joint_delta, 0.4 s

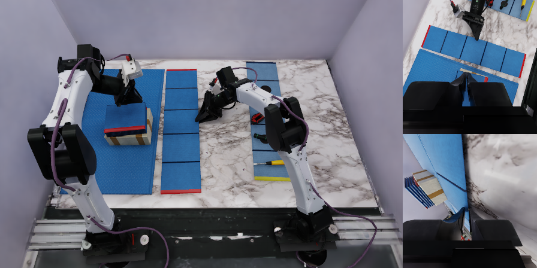R joints 23 146 117 -35 -40 37, 451 16 19, 5 72 -69, -7 -68 -73, 9. L joints 4 114 107 -64 53 68, 434 225 190, 23 -78 -59, -96 -29 1, 0. Camera -94 40 851, 49 -3 -87, -6 -100 0

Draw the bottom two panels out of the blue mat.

R500497495511511504491
